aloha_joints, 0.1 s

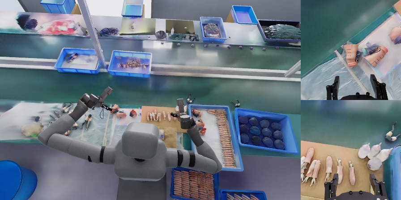R joints -3 51 -8 -129 89 59 -52, 411 -256 108, 61 9 -79, 15 -99 0, 69. L joints -90 77 100 -108 -78 59 -10, 431 310 113, 30 -23 -93, -58 -82 2, 69. Camera -167 -36 1328, 49 0 -87, 5 -100 2
[-1.569, 1.337, 1.742, -1.878, -1.368, 1.023, -0.167, 0.99, -0.051, 0.890, -0.136, -2.257, 1.551, 1.035, -0.904, 0.99]

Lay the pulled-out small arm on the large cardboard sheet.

[-1.583, 1.344, 1.733, -1.883, -1.370, 1.042, -0.176, 1.00, -0.046, 0.935, -0.163, -2.257, 1.579, 0.982, -0.903, 0.99]
